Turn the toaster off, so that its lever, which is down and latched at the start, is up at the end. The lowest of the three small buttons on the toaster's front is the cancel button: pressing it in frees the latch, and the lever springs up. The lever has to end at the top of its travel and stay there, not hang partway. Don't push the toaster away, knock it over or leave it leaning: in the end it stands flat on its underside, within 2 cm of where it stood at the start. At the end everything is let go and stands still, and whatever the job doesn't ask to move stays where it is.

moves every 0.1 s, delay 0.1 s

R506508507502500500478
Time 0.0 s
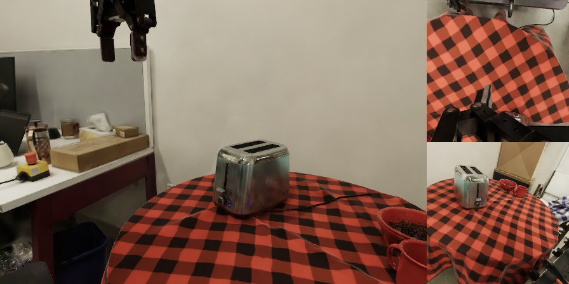C514 R462502352498600502425497566088e394435254

R512516513504500500478
R522531525508500501460
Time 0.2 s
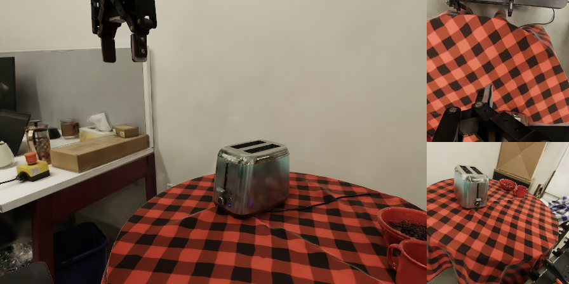C514 R463503353498600503425497566081e394434254

R530542533510500502469
R536553540513502503460
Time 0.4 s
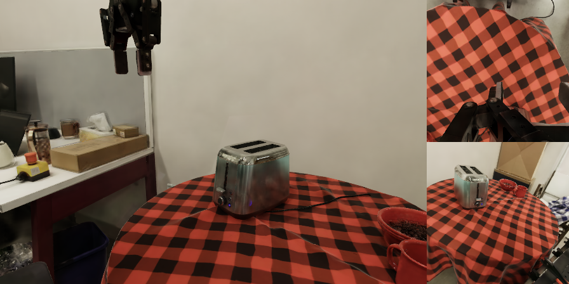C514 R466507357499600507426495567060e396433255

R540559544514503503468
R541562546514504502460
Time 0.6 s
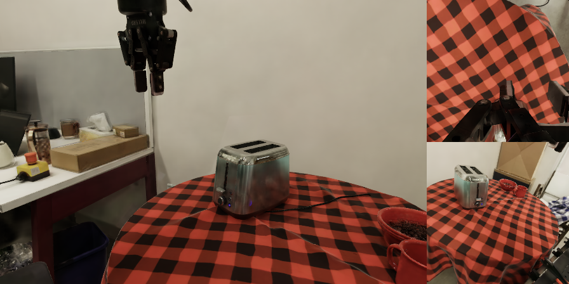C514 R472515363499599514427490567039e400431259

R541564546514505501467
R540565547513507499477
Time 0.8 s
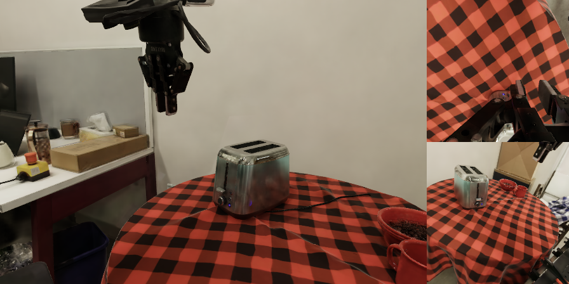C514 R478524369499598522428484568018e406428265

R540565547512508497488
R539567547511509495500
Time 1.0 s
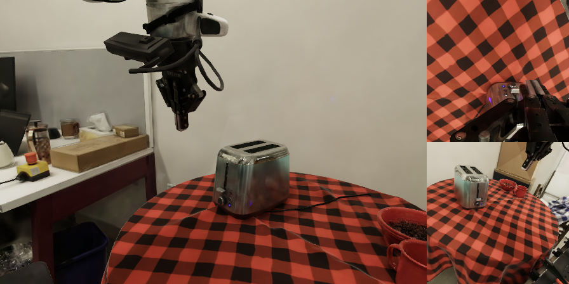C514 R484533376501596529431480570002e413426273

R539569547509510493500
R536569544507510490500
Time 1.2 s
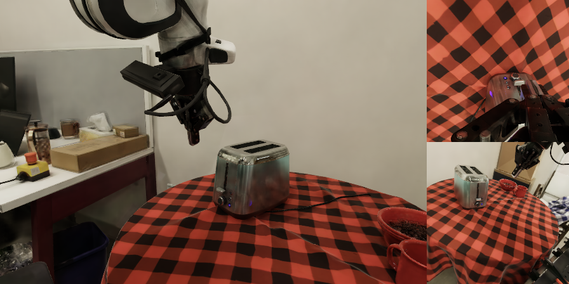C514 R490542382506594535434478572000e421425282

R535567542505509488500
R530557538504507487500
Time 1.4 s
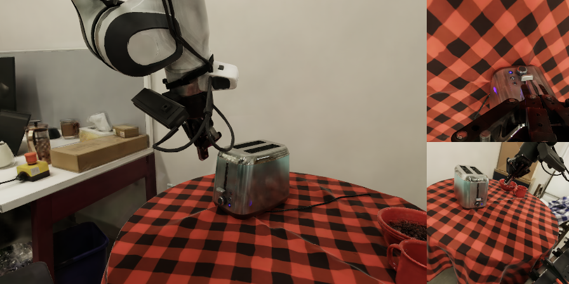C514 R495552387513592537437479575000e429426292

R525549534503506487500
R518534526503505489500
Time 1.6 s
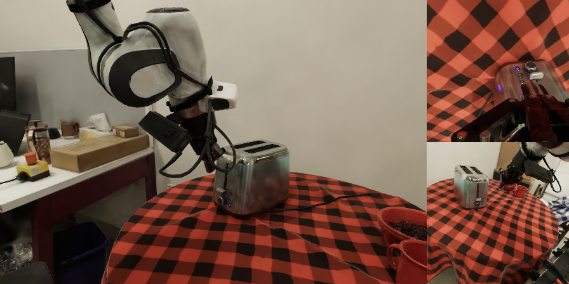C514 R499561391521590538438482577000e435429303

R514522520503504491500
R510510513502503494500
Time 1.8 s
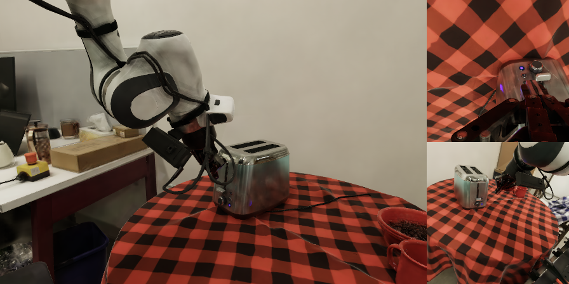C514 R500567394527588538439485578000e439432310

R508502509502502497500
R507498507
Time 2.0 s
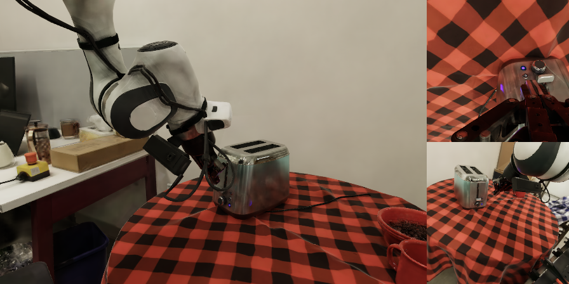C514 R501569395530587539439486578000e440434314

R505496506
R505497505
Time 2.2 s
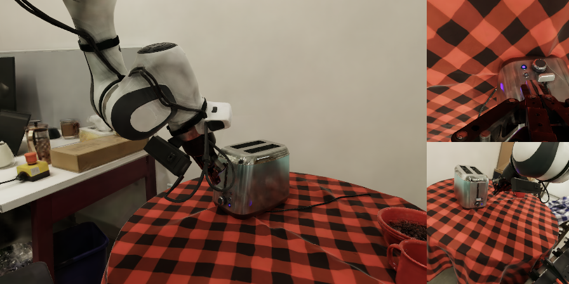C514 R502569396530587539439486578000e440434315

R504497504
R503498503
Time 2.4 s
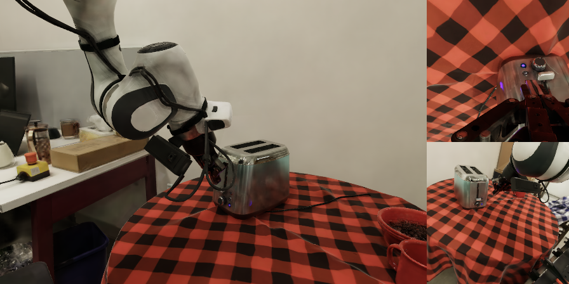C514 R502569396531587539439486578000e440434315

R503499502
R502500501
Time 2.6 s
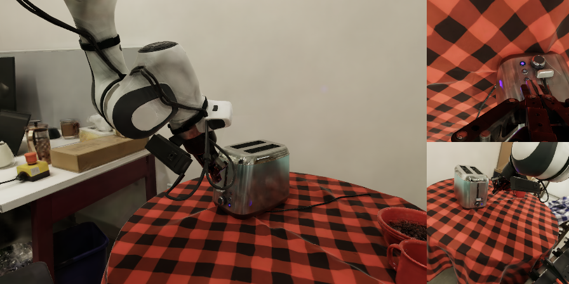C514 R502568397531586540440486578000e440434315

hold
hold
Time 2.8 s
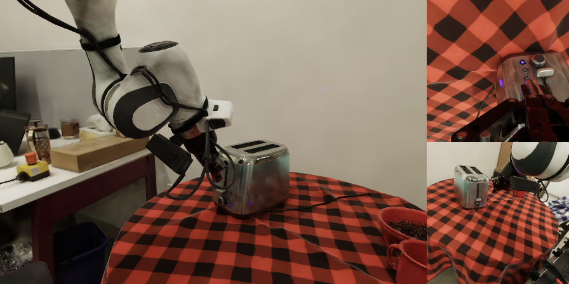C514 R503568397531586540440486579000e440434315

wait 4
R500513503
R500527507
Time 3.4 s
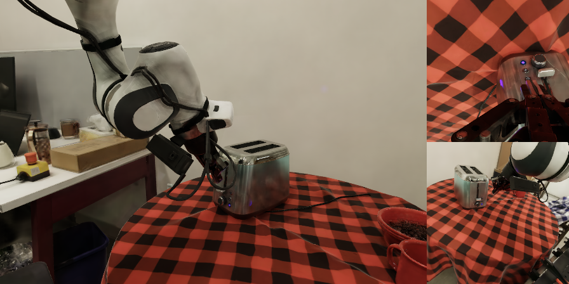C514 R503568397531586540440486579000e441435315

R500543512499500499500
R501556517
